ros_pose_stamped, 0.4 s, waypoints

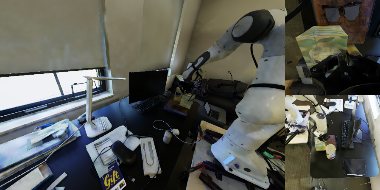R 366 -437 185, 0 -17 -98, 100 -2 0, 13. Camera 237 543 576, 51 -73 -45, -79 -61 8
pose: {position: {x: 0.3661, y: -0.4375, z: 0.1850}, orientation: {x: 0.710, y: 0.699, z: -0.061, w: 0.063}}
gripper: {position: 0.0127}

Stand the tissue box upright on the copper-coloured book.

pose: {position: {x: 0.3665, y: -0.4413, z: 0.1687}, orientation: {x: 0.709, y: 0.700, z: -0.062, w: 0.061}}
gripper: {position: 0.0000}
